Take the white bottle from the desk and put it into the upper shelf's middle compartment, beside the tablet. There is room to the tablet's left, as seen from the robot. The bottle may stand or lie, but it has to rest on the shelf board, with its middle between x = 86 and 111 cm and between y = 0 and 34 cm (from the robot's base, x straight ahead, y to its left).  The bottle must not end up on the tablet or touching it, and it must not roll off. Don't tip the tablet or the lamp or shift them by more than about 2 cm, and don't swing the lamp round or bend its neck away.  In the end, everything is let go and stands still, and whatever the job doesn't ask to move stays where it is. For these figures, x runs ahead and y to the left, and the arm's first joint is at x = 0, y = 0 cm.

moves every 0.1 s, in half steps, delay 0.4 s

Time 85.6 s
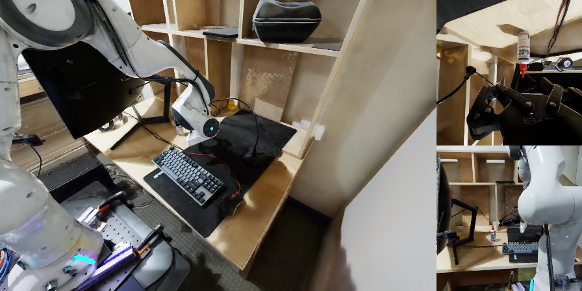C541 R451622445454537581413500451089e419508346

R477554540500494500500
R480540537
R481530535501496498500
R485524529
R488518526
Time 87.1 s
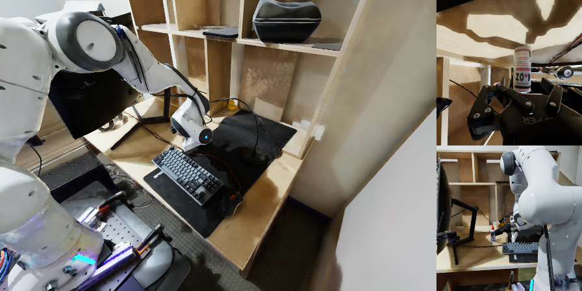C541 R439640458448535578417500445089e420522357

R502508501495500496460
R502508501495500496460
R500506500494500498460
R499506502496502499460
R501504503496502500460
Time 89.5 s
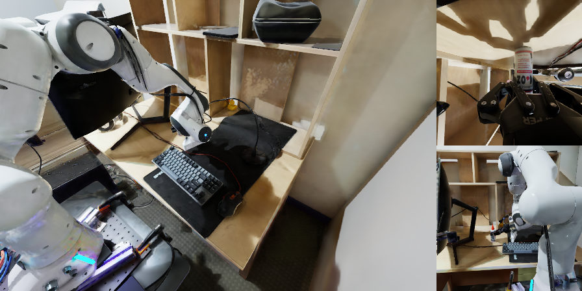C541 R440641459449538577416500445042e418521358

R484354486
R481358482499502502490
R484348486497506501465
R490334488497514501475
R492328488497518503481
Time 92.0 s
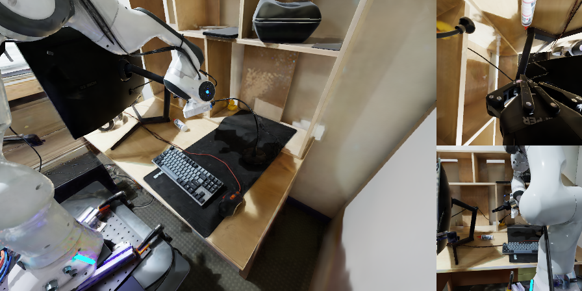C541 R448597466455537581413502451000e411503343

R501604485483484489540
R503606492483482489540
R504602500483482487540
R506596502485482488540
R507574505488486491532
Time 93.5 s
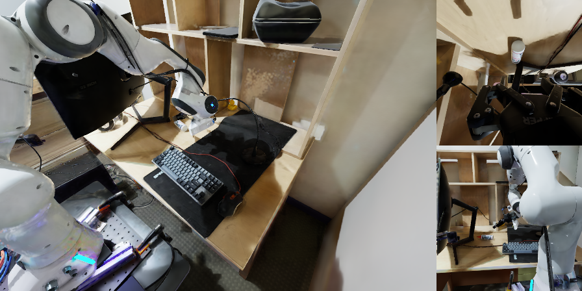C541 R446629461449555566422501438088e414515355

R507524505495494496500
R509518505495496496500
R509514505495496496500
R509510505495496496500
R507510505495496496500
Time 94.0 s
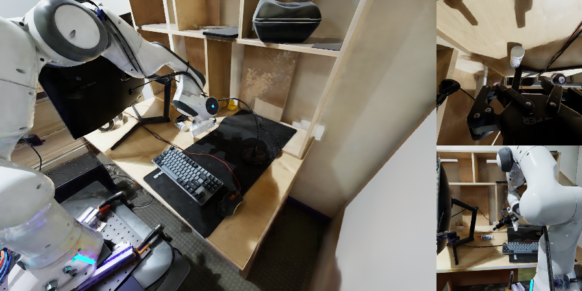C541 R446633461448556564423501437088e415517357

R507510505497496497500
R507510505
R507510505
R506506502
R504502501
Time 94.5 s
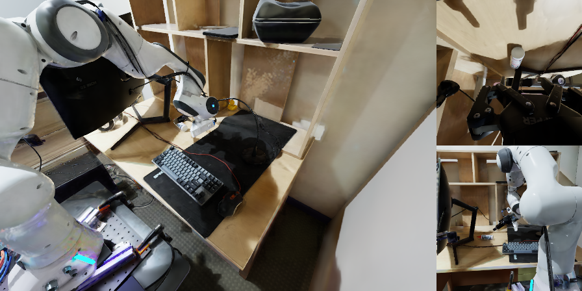C541 R446633461448557563424502435088e415518357

hold
R503496499
R503496499
hold
hold
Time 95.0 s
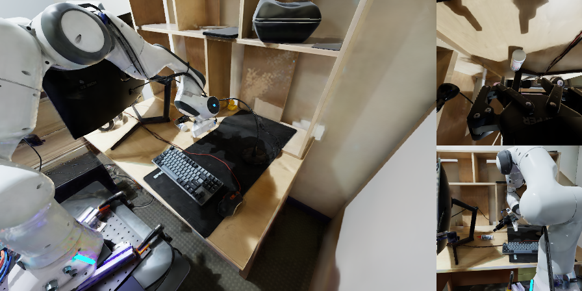C541 R447635461448558562424502434088e415519358

hold
hold
R496498499
R496498500
R496498500
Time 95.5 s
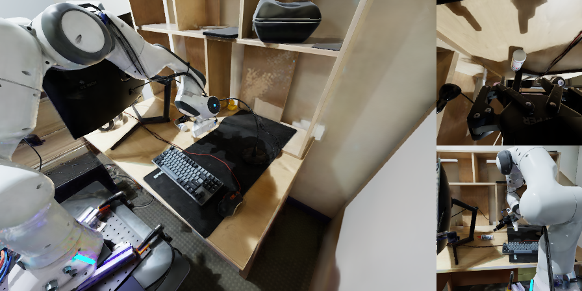C541 R447635461448558562424502435088e415520358

R496498500
R496498499
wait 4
R495516509
R487534517498502499500
R481558527
R482576536496504499500
R491570537
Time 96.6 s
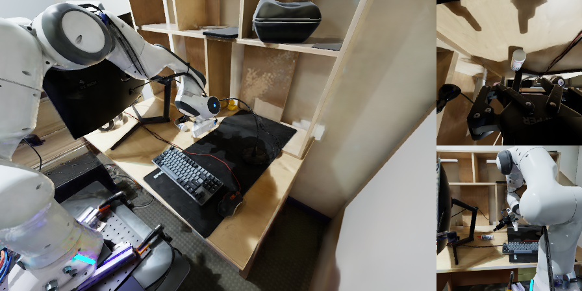C541 R447635462448558562424501435088e415520359

R494568540
R498560540499506497500
R501554539500506496500
R503544533500504496500
R502540530
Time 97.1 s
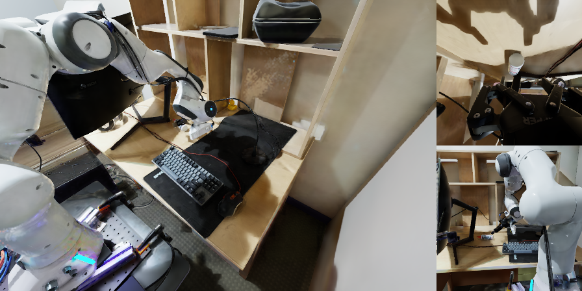C541 R442643464446559561424499434088e415524361

R502536530
R502536529500506496500
R500536528500506496500
R502532524500506496500
R500532523
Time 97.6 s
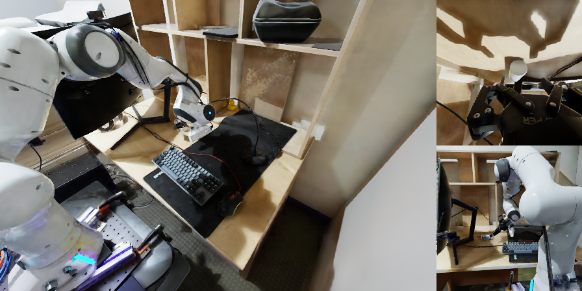C541 R440648467446559561424499434088e416528364

R499532525
R500530523
R501526520
R504524518
R505520517
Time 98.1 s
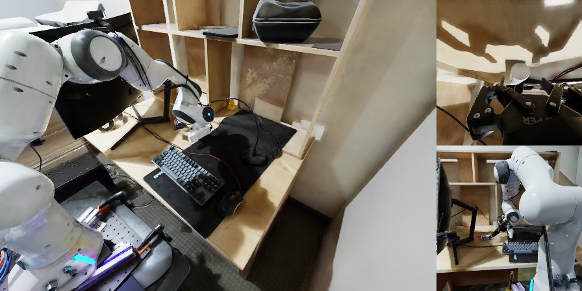C541 R440651469447559561424499435088e416531365

R505520517
R505520515500504496460
R504520512499502497460
R504514508499500497460
R505508504499500497460
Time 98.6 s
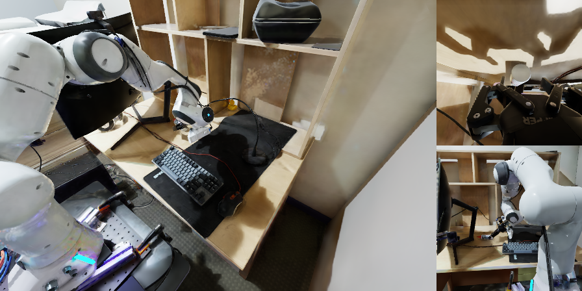C541 R439651470447559561423499436088e415532365

R506502502501500498460
R504498500500500500460
R501496498500500500460
R499496497499500502460
R499496497499500502460
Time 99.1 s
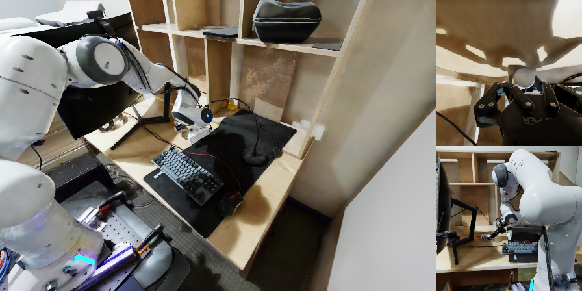C541 R440654472449560562423500436047e415534367

R499496497499500502460
R499496497
R497496497
R497496497
R497496497
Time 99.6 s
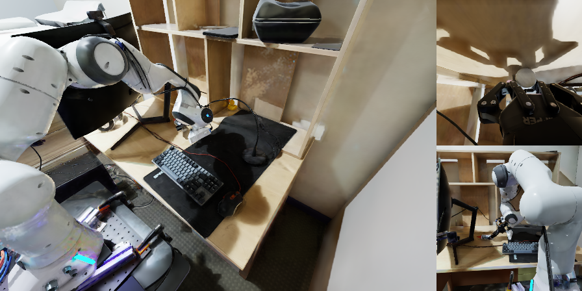C541 R440654472449560562423500437041e415534367

R497496497
R497496497
R497496497
R497496497
R497496497
R497496497
R497496497
R497496497
R497496497
R499496497
R499496497
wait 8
R511474487
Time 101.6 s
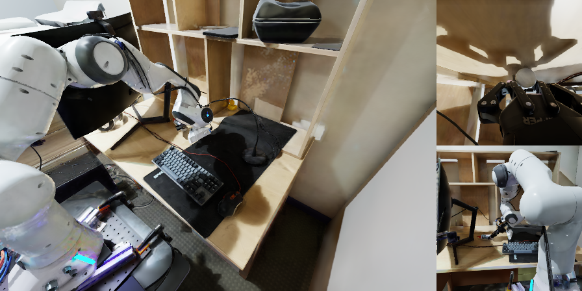C541 R440654471449560562423499436041e415533366

R523448472
R534406459
R542372449
R538348450502504501490
R531338452502506501490
R520334456502514501490
R514336462502522501490
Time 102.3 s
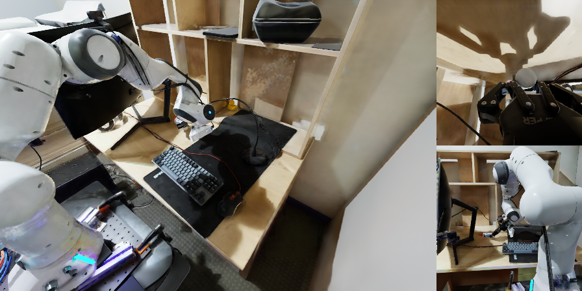C541 R444645467449561561423499436041e414527363

R507338469502532501490
R506342472501540498490e457392386
R504342478499546497490e453400380
R502340482499550497490
R500338487499552497490
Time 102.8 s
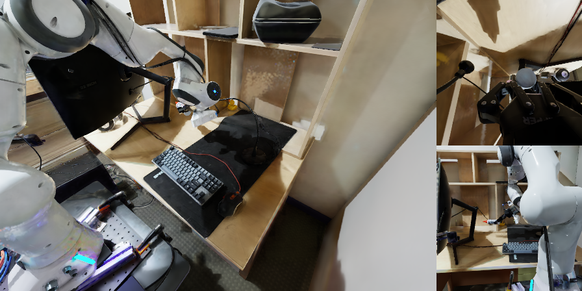C541 R451614461453558566418499443041e411508349

R501338492499554497490
R500338496499556497490
R502338501499556497490
R504338508501556496490
R504336512501556496490
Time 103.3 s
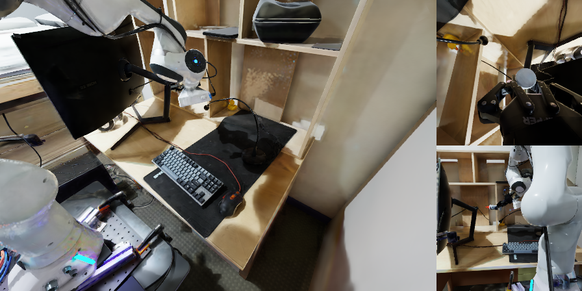C541 R454584459475559577405499469041e404493330

R508344520503552497490
R506386519503538497490
R506396524505534498490
R509424522505528498490
R513410535505530498490
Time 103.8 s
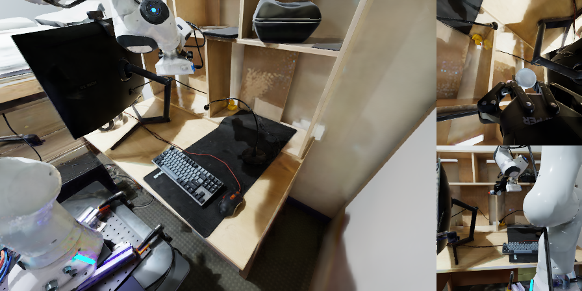C541 R454554460501561580400500502041e399487314

R509422533505524498490
R513398545507526498490
R516412544508520496490
R522402574508518496490
R529398600505518498490
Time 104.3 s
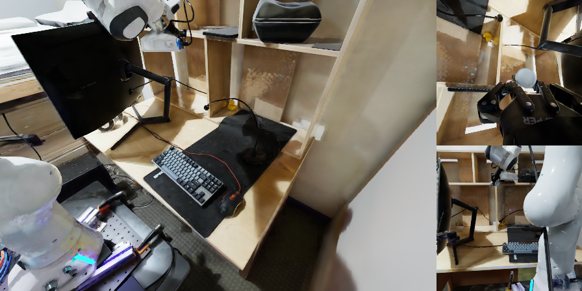C541 R454540462515561578402500519041e398486310

R525420593504512500490
R523448581503508499490
R516476561
R512488547
R509490540
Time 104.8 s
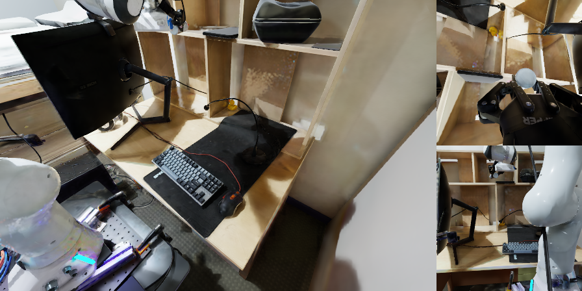C541 R456524468524560577405500530041e398486311

R506488534
R503486531
R502484522
R501484513
R500488504
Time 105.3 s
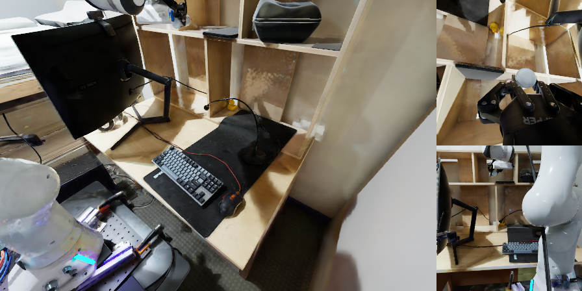C541 R458523473525560576405500532041e399487317

R501492498
R500498496
R498500495
R498502495
R498502495
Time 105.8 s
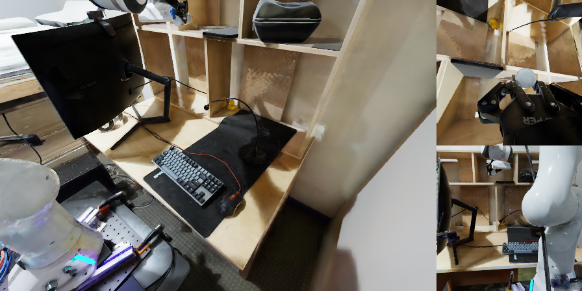C541 R459521477526559577405501532041e399488320

R498502495
R498502495
R498502495
R498502495
R498502495
R498502495
R498502495
R498502495
R498500495
R497500497
R497498497
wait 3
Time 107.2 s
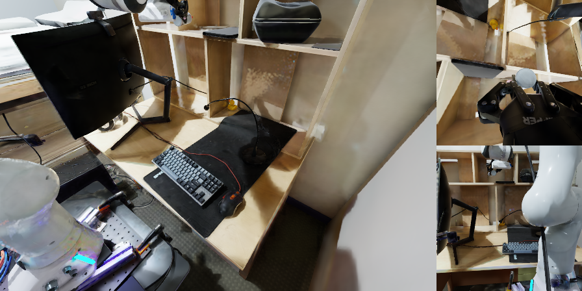C541 R459521476526559577405500532041e399488320

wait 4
R508500524
R515500546
R525502575
R533504602
R538504606
R545508615
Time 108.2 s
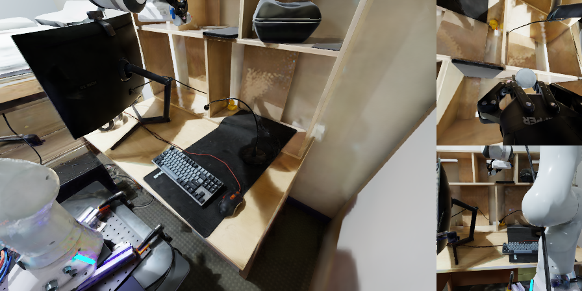C541 R459521476526559577405500532041e399489321

R548510618
R546508613500500500490
R546512617
R542514616
R540514611
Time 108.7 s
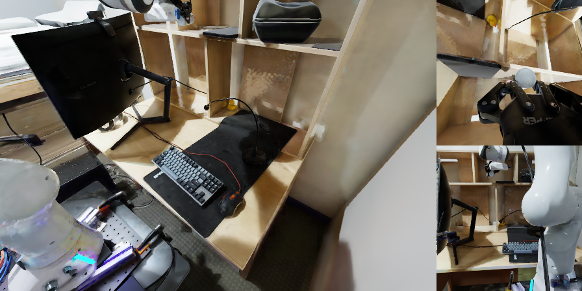C541 R462523489526560576405500532041e401494333

R533510589
R528510581
R525508571
R521508565
R518508560
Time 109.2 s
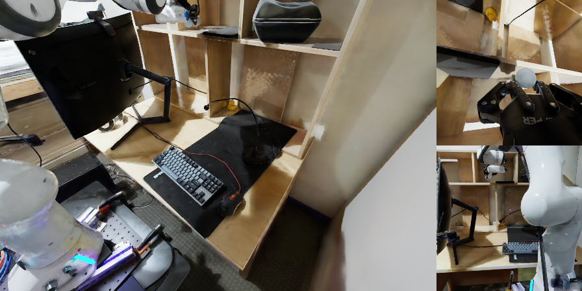C541 R467526503527561575406501533041e404504347

R517508553
R514508548
R511508545
R510508542
R510508542
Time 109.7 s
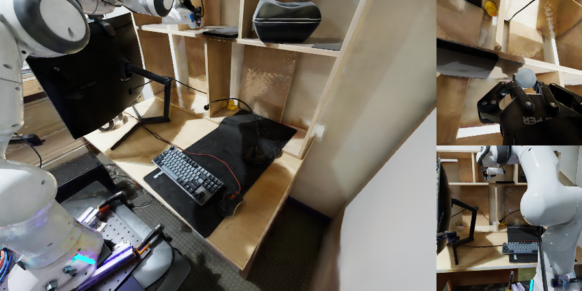C541 R470528511527561575405502533041e408513356

R508506537
R506506530
R504504525
R501504520e521540518
R500502517
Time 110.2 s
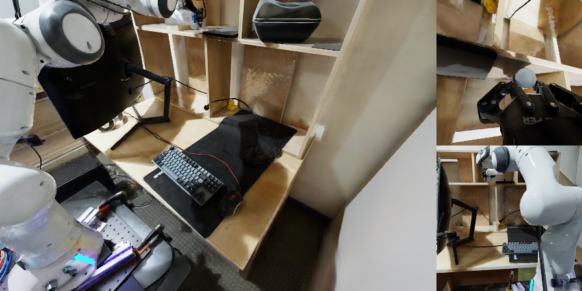C541 R472529515527561575405502533041e410519360

R503502516
R506498513
R504490512
R499482508
R494480504
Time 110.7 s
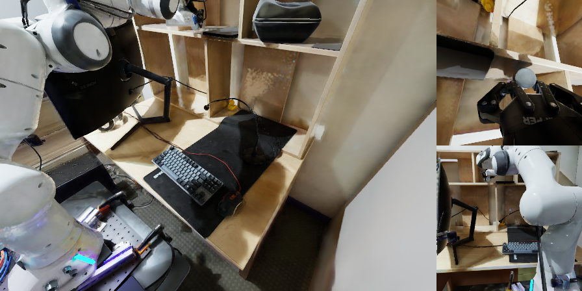C541 R472531516525561575405500532041e412523362

R496484500
R496492499
hold
R501504498
R501504498
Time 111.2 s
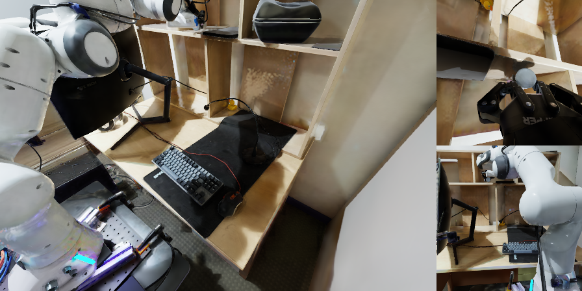C541 R472529518526559576405500532041e413526363

R501504498
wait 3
R499508497
R499514497
R499518497
R499516497
R498512499
R498508499
R496510499
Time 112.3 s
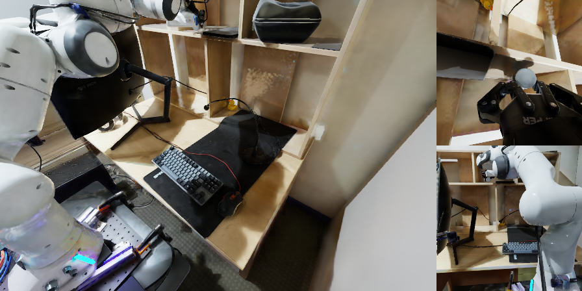C541 R473531518526560576405500532041e413526363

R496512499
R495516496
R495520496
R500500500
hold
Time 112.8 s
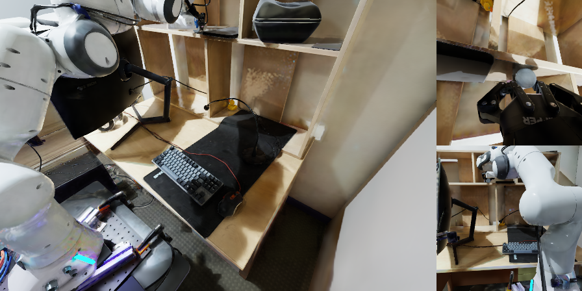C541 R473533518526560576405500533041e413526363

hold
hold
R500500500500500500514
R500500500500500500506
R500500500500500500506
hold
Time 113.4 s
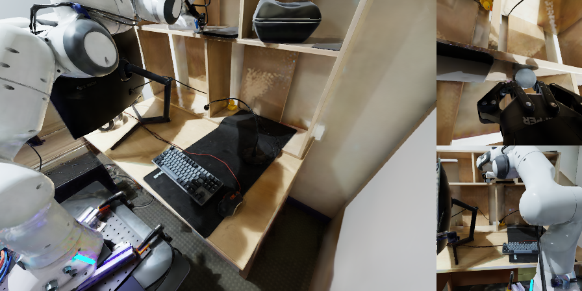C541 R473532518526559576405499533041e413526363

hold
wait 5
R500500500500500500513
R500500500500500500513
R500500500500500500510
hold
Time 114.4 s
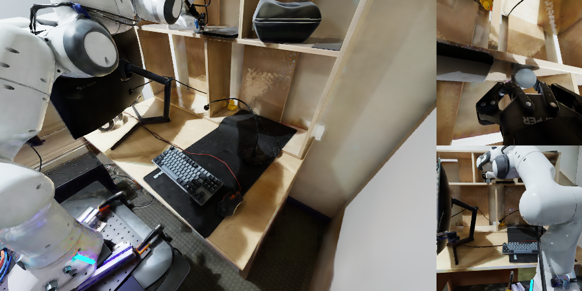C541 R473532518526559576406499533047e413526363

hold
hold
hold
hold
hold
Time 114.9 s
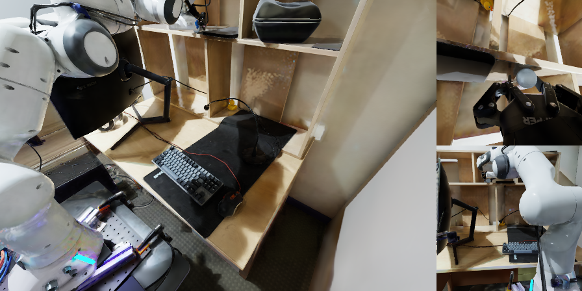C541 R473532518526559576406499533060e413526363

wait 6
R498492495500500500506
R495484490500500500506
R490464471500500500519
R482442451500500500513
R473426422499500502520
R465418400497500501511
R460418383497498501509
R457426375
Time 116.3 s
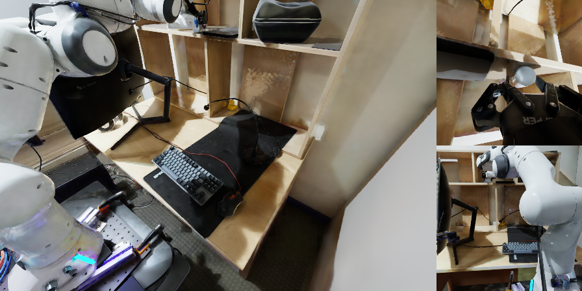C541 R473529517527559577406500533078e412522361

R459446387
R461466403
R470492431
R478510456
R485518471
